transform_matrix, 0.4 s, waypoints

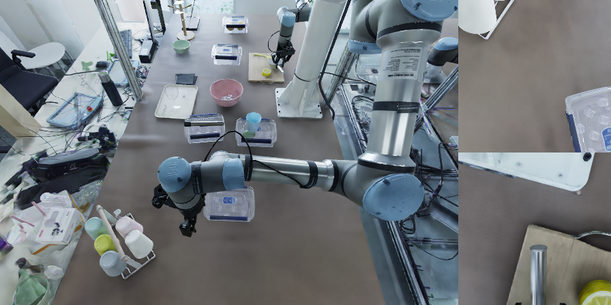R 94 -281 79, 0 0 -100, 97 23 0, 39. L 486 843 251, -6 -3 -100, -23 -97 5, 88. Camera 368 1123 1015, 3 -59 -81, -100 -4 0
right matrix: -0.229 0.973 -0.002 0.094 0.973 0.229 -0.003 -0.281 -0.003 -0.003 -1.000 0.079; gripper: 0.039
left matrix: 0.970 -0.235 -0.061 0.486 -0.237 -0.971 -0.034 0.843 -0.051 0.047 -0.998 0.251; gripper: 0.088

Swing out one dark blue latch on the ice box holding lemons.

right matrix: -0.229 0.973 -0.001 0.094 0.973 0.229 0.000 -0.284 0.000 -0.001 -1.000 0.113; gripper: 0.028
